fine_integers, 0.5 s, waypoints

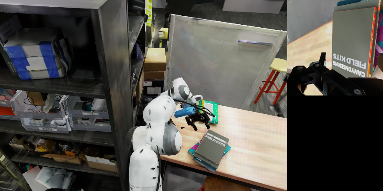R 509 -403 165, -60 -42 -69, 47 51 -72, 88. Camera -140 39 1052, 75 -9 -66, -12 -99 0
50946,-40344,16476,-10087,-23467,9378,8847

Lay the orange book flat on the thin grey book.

50161,-39740,16907,-9910,-23499,9172,8871
